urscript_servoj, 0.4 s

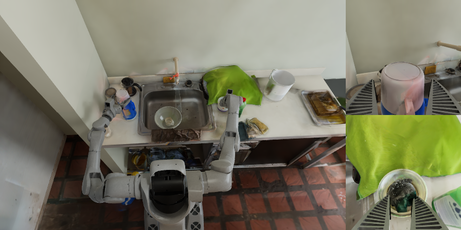R joints -7 -24 3 -64 27 -75 -11, 718 -472 92, 54 -16 -83, -29 -96 0, 47. L joints 47 39 -8 -105 -37 35 -14, 716 323 256, 93 -27 -26, -28 -96 0, 118. Camera -199 -24 1342, 56 -1 -83, -5 -100 -2
servoj([-0.1268, -0.4147, 0.0466, -1.1255, 0.4633, -1.3040, -0.1980]) # right
rq_move(155) # right
servoj([0.8186, 0.6822, -0.1481, -1.8391, -0.6445, 0.6052, -0.2502]) # left
rq_move(3) # left

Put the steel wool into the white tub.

servoj([-0.1223, -0.4159, 0.0413, -1.1214, 0.4579, -1.2986, -0.1965]) # right
rq_move(162) # right
rq_move(0) # left
